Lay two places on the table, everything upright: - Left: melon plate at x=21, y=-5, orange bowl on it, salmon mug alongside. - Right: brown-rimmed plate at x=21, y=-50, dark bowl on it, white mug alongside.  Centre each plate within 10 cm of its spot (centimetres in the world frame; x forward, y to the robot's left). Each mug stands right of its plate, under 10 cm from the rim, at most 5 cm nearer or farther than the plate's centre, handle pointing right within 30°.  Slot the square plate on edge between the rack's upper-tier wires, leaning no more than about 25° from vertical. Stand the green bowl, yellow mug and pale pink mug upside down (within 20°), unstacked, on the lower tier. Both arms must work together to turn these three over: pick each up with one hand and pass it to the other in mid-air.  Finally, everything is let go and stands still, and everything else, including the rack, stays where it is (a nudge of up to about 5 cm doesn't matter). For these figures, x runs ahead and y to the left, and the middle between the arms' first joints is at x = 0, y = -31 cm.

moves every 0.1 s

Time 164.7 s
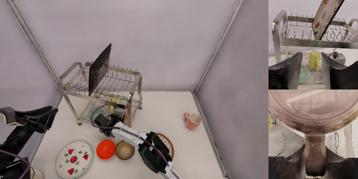C546 R479699367530556578594497466019 L416609332536472589590484459033

R494506502
R496506501
R496506501
R496506501
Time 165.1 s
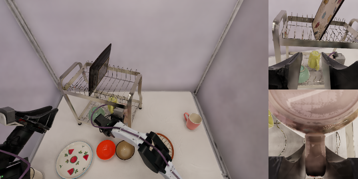C546 R478699367529555578594497467019 L416609332536472589590484459033

R496506501
R498506499
R500505498
R500505498
R500505498
R500505498
R500505498
R500505498
R501505498
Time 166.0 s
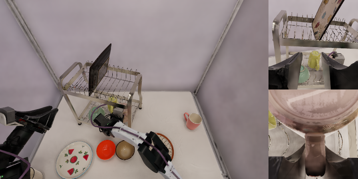C546 R478699368528556578594498467019 L416609332536472589590484459033

R501504498
R501504498
R501504498
R501503498499500499514
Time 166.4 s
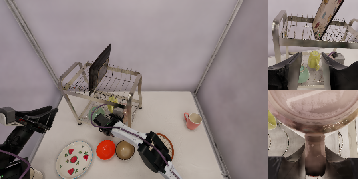C546 R478699368528556578594498467019 L416609332536472589590484459033

R500502499499500499510
R501502499499500499529
R503495500501500497519
R500500500500500500515
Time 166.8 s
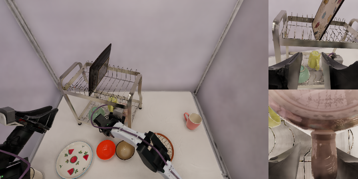C546 R474703368524559577594505467046 L416609332536472589590484459033

R500500500500500500500
hold
R503499498
R505498497500500496500
